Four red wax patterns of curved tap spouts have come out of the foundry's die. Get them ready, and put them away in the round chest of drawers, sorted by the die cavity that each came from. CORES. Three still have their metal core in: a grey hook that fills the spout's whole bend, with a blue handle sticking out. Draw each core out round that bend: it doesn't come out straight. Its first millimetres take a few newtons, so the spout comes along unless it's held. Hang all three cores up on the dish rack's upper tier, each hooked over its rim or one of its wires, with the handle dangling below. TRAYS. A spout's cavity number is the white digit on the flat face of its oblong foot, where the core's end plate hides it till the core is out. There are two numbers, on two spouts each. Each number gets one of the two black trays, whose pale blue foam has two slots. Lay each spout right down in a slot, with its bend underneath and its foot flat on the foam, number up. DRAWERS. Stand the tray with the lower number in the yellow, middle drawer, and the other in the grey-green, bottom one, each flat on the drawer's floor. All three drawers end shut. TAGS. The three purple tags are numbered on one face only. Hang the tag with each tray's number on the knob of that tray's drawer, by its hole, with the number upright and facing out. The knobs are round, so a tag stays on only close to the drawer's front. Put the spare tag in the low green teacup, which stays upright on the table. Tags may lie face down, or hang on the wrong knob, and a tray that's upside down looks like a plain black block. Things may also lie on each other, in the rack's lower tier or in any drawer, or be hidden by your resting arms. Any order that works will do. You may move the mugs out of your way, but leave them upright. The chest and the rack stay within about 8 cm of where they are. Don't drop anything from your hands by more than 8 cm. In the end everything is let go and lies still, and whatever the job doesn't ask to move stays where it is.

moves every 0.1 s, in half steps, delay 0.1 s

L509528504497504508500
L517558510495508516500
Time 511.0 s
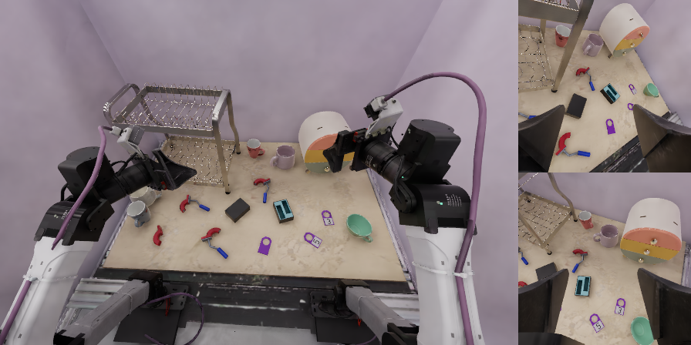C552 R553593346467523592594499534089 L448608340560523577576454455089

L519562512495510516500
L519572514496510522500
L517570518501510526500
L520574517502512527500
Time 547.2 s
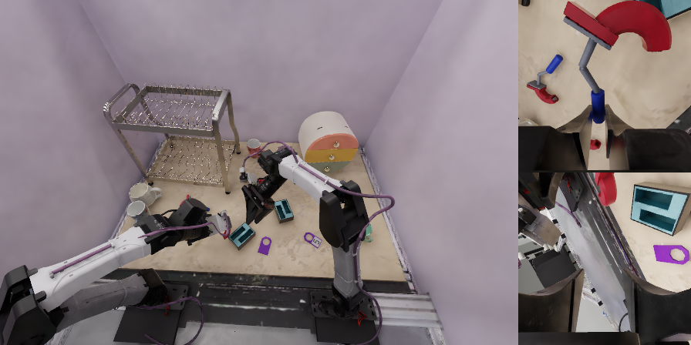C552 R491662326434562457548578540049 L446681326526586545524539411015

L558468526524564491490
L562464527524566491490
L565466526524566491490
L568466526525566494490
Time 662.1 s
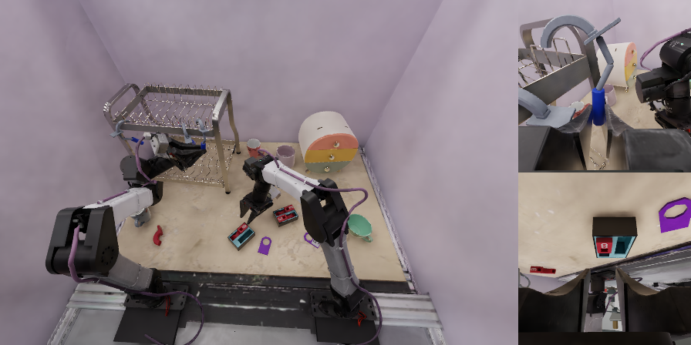C552 R487682337476594478570501429033 L452621374586476545549516414015

L491508506468504499490
L491502506470502497490
L491496506472500497490
L494492505470500493490
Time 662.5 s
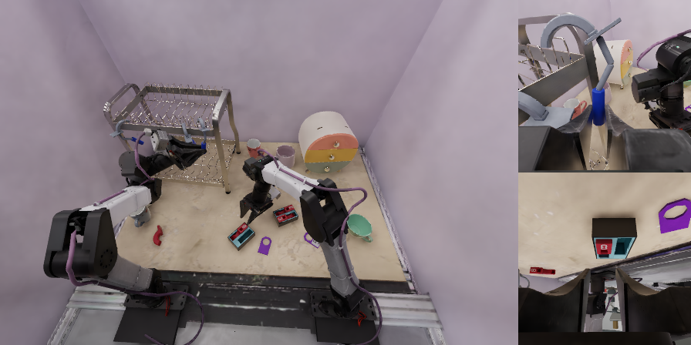C552 R487683337476594477570500429033 L453620374587479544547512413015

L499490504469498492490
L506490502465496486490
L510486500463494482490
L513464492475494484490
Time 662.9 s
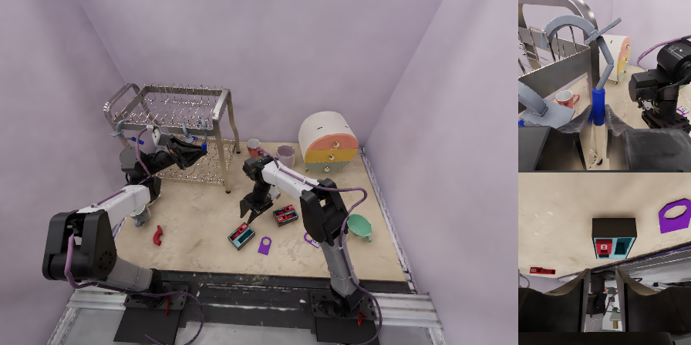C552 R487683337476594477570500429033 L452623375586484548548497413015

L515448486482496487490
L511432486493496490490
L509422484499500494490
L507426488505502496490
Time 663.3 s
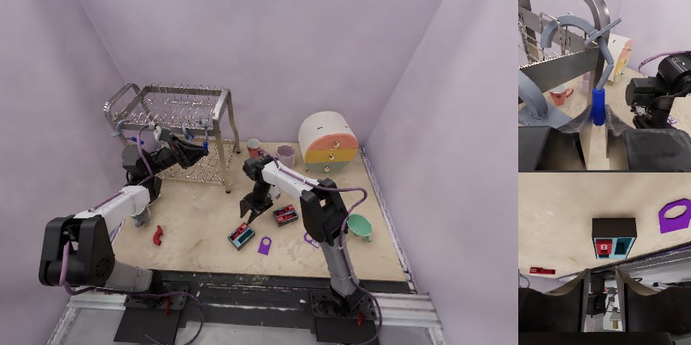C552 R487683337476594477570500429033 L453622375583486554551483416015

L504436488508502496490
L504446488510502497490
L502448487510502497490
L502448487510502497490
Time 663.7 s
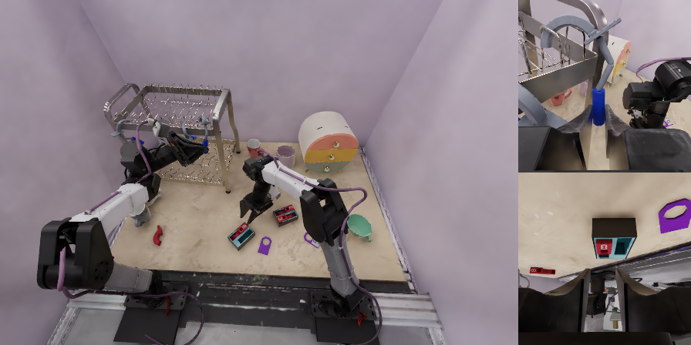C552 R487683337476594477570500429033 L454620375583487554551481416015

L502448487510502497490
L501452488512502497490
L502456491514500498490
L500468493513500500490
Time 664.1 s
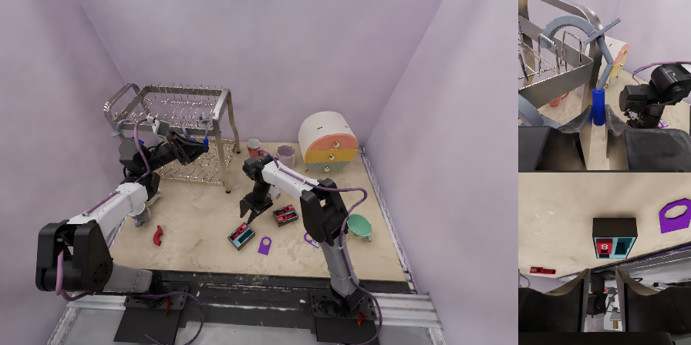C552 R487683337476594477570500429033 L455617374584486553550479416015

L498478496512500501490
L498490499509500502490
hold
L499516502
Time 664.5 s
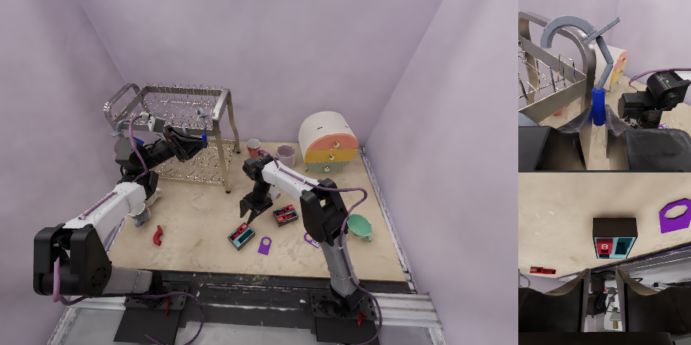C552 R487683337476594477570501429033 L455611373583482552550485415015

L499518502
L499518502
L499518502
L499518502
L500518503
L502518501
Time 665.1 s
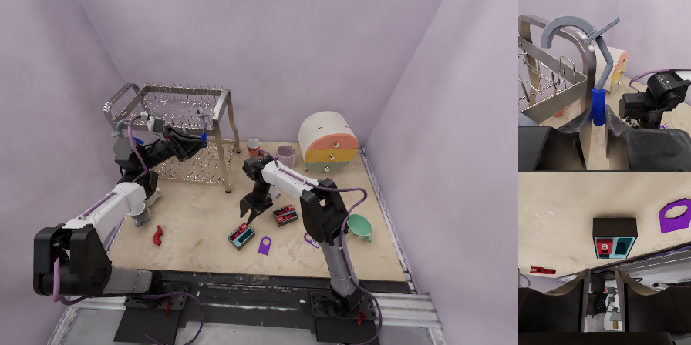C552 R487683337476594477570501429033 L455611373583482552551486415015

L502518501
L502516501
L502514501
L502510501
